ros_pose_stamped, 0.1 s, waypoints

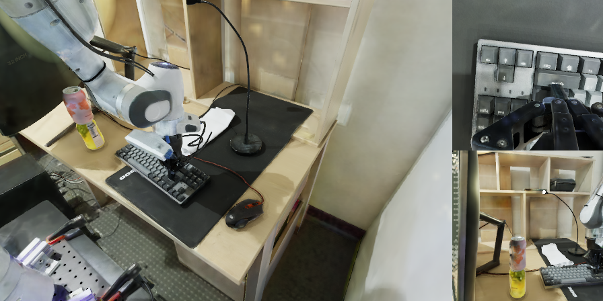R 452 -12 45, -15 1 -99, -1 100 1, 0. Camera 105 -478 624, 61 44 -65, 58 -81 -1
pose: {position: {x: 0.4518, y: -0.0118, z: 0.0450}, orientation: {x: 0.003, y: -0.997, z: -0.003, w: 0.073}}
gripper: {position: 0.0000}

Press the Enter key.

pose: {position: {x: 0.4540, y: -0.0107, z: 0.0370}, orientation: {x: 0.005, y: -0.998, z: 0.002, w: 0.066}}
